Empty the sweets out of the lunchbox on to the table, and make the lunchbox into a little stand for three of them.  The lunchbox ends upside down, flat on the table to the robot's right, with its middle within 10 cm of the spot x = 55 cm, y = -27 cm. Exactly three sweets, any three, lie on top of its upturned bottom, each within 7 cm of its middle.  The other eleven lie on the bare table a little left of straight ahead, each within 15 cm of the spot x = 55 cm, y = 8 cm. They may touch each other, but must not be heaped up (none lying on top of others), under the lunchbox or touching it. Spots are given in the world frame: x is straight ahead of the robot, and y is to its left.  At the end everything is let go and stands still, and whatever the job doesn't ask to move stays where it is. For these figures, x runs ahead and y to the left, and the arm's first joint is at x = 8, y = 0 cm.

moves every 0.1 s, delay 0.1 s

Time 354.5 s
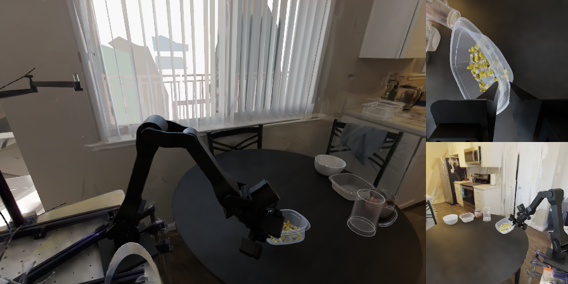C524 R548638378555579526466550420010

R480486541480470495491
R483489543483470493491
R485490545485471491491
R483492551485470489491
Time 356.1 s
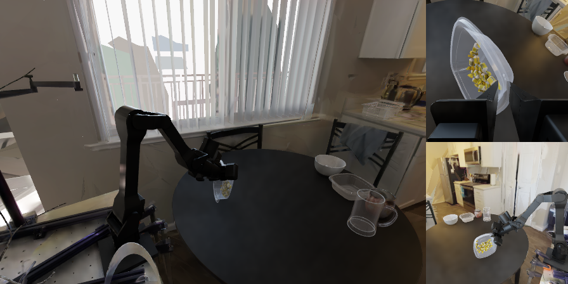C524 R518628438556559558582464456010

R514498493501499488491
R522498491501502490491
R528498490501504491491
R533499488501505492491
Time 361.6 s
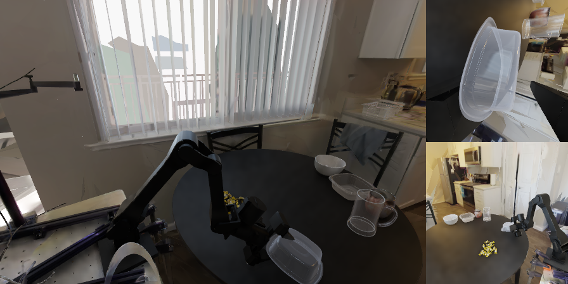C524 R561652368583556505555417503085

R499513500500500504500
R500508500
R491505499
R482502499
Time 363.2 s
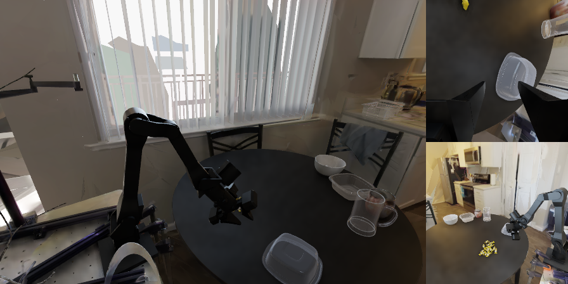C524 R529639393558581504578446467026

R460488552517518523500
R460488553518518523500
R462488551518517523500
R464489548516517522500
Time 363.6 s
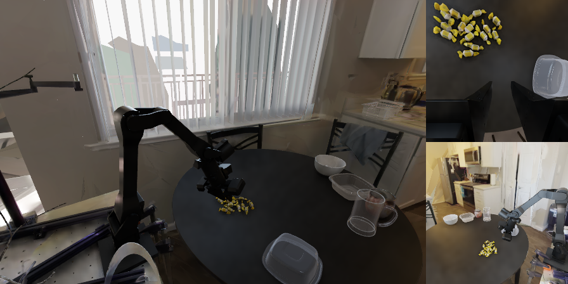C524 R513634414533594513576482438027

R474492534511512516500
R483495522507508510500
R493499509503503505500
R497500503
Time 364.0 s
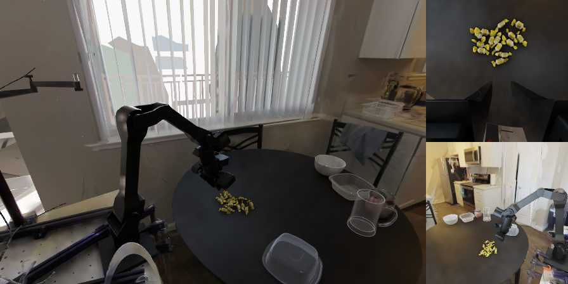C524 R506631424520596520569501427027

hold
hold
hold
R508503502498495499500
R515506505497489497500
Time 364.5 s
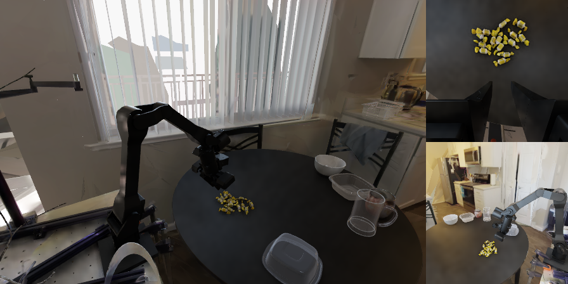C524 R507632424519596519570500429027

R531512511494476495500
R543517515491467494500
R552520518489462493500
R552520518488461492500
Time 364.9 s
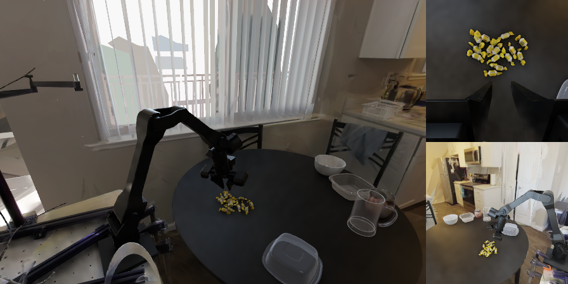C524 R522638429518597517592489463027

R551520518489461492500
R550519517489463493500
R537514513492473495500
R525509509495481496500
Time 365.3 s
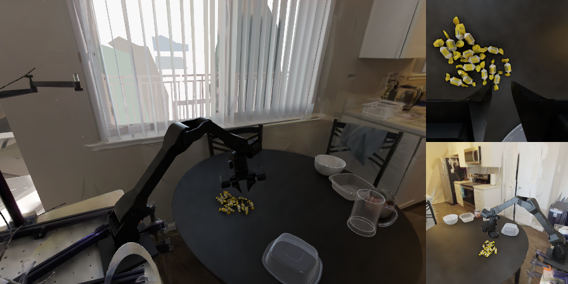C524 R541646436518597514597480514027

R511505504497492498500
R503502501
hold
hold
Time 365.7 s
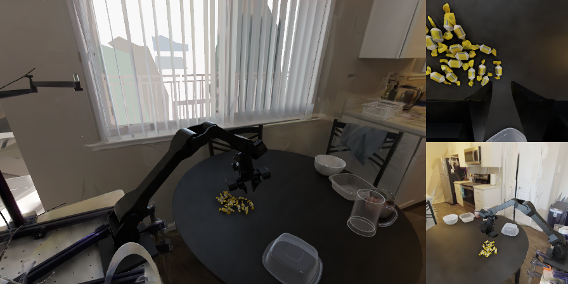C524 R544647437518597513595479521027

hold
R502510501500501501500
R504518503501502501500
R507530504501504501500
R509536506502506501500
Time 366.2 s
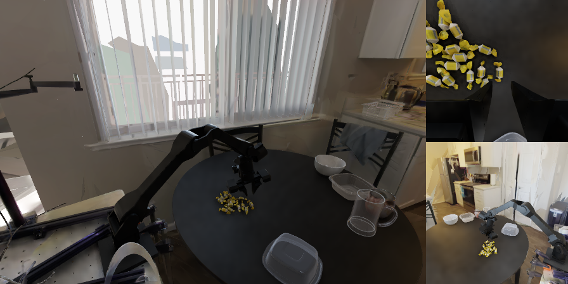C524 R545653438518597513596480519027

R507532506501505501500
R506524504501503501500
R504514503
R503509501
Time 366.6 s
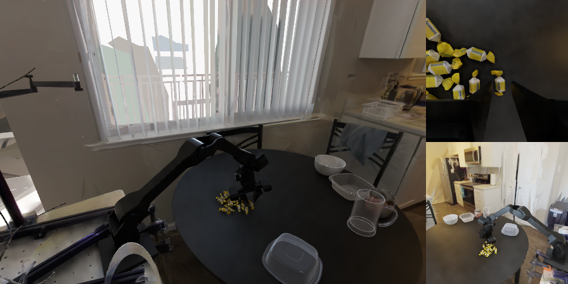C524 R547664439517598513597481514027

R501505501
R501502500
hold
hold
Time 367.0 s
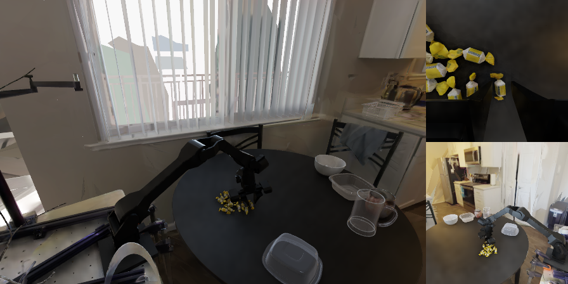C524 R547665439517598513597481514027

hold
R499500500500500500473
R500500501500500500473
R500501499500500500487
R500500500500500500490
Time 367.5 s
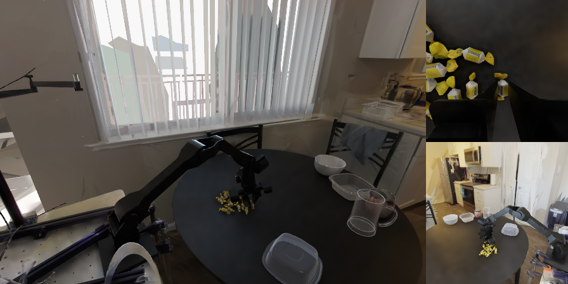C524 R547665439517598513597481514011

R499500500500500500490
R500500500500500500490
R500489500
R500477500
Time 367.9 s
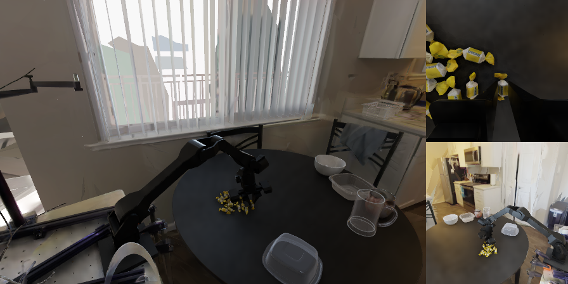C524 R547664439517598513597481514011

R500471499
R500471500
R499484500
R500494499
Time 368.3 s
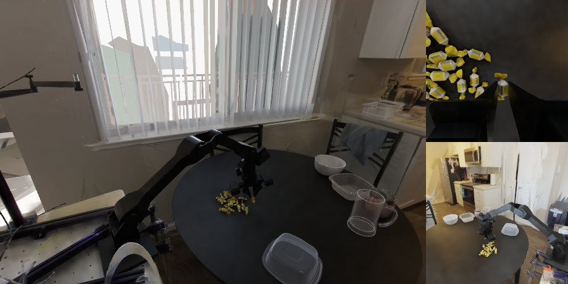C524 R547654439518598513597481514011

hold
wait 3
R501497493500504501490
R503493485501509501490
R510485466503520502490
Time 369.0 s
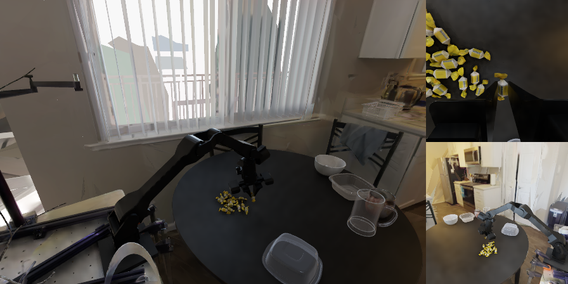C524 R548653437517598513598482509011

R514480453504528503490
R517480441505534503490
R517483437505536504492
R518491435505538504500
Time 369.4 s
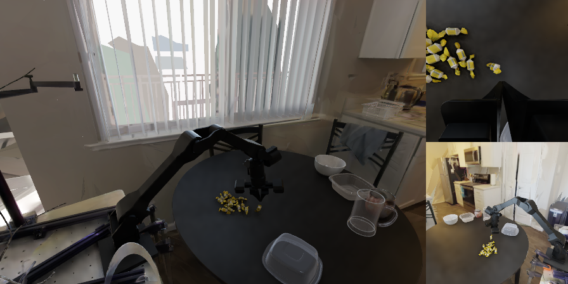C524 R554645416519598510593486465000

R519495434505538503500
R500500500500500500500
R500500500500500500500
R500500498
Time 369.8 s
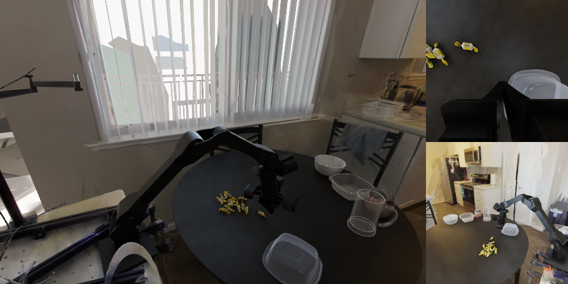C524 R556644409519598509586488450000

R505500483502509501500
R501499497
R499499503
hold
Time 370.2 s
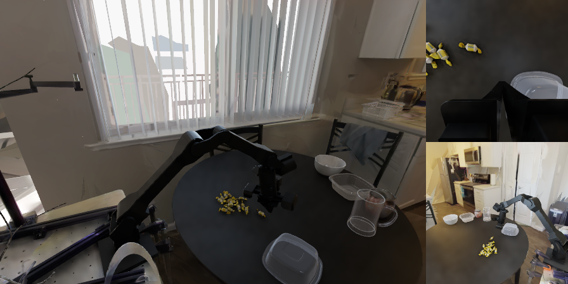C524 R558644403519598508580489441000

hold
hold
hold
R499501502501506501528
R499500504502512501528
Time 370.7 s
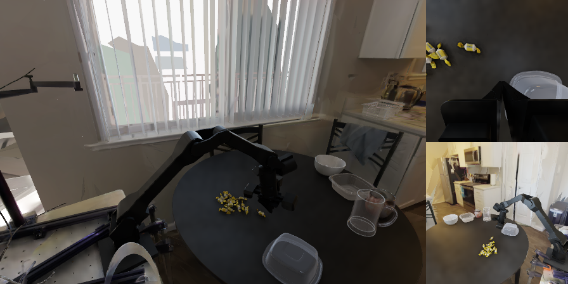C524 R558644403519598508579490439006

R497501509506523503522
R497502512508532504500
R496502514509537505500
R496502514509538504500
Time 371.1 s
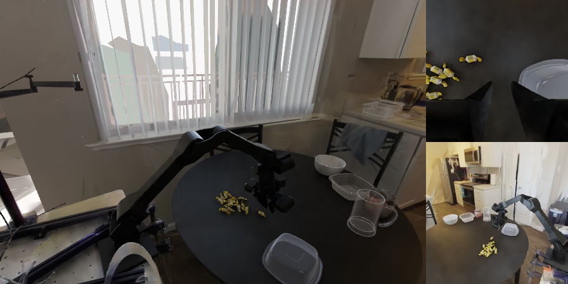C524 R557645408518598508548498413028

R496502514510538504500
R496503514510539505500
R496502514510539505500
R496501515510538505500
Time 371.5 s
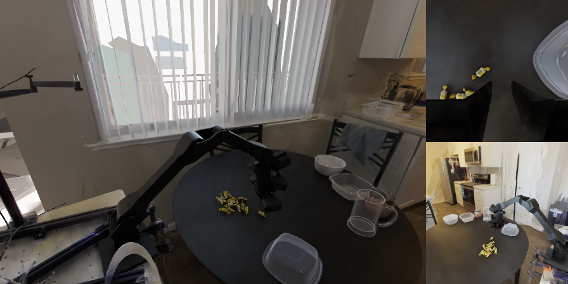C524 R556645413518598509496510401028

R496502515510538505500
R496503515509538505500
R496503515509537505500
R496502514509537504500
